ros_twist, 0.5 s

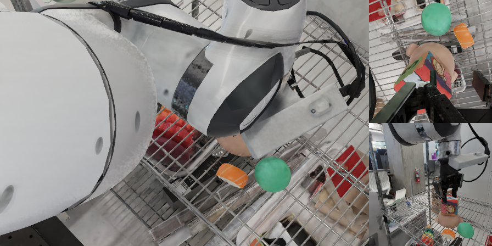R 657 -68 172, 12 2 -99, -96 28 -11, 53. Camera 338 -246 837, 32 33 -89, 71 -70 0

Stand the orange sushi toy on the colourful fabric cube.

twist: {linear: {x: -0.052, y: -0.027, z: -0.028}, angular: {x: -0.05, y: -0.10, z: 0.68}}
gripper: {position: 0.052}
